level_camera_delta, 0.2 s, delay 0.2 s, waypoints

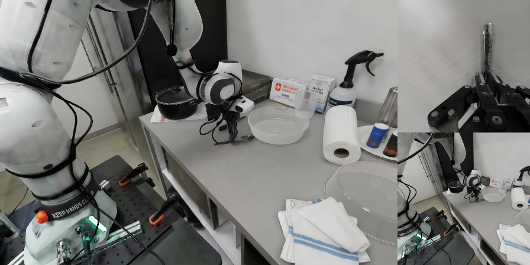R 87 524 709, 0 100 -1, -5 0 100, 10. Camera 540, -7 55 83, 99 12 0

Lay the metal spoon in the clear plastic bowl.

R501476500501499500490
